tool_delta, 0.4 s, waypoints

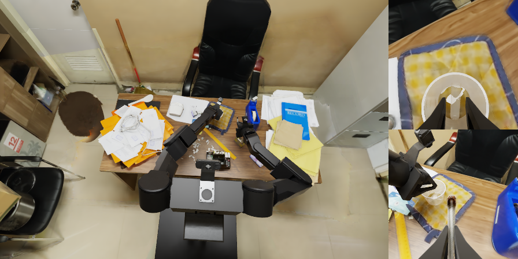R 287 1154 633, -25 47 84, 96 -2 29, 6. L 179 1259 782, 38 75 54, 82 0 -58, 21. Camera 1349, 1 89 46, 100 -2 0

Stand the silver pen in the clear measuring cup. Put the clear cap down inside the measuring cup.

R512493527500500500496 L489482407508507492521
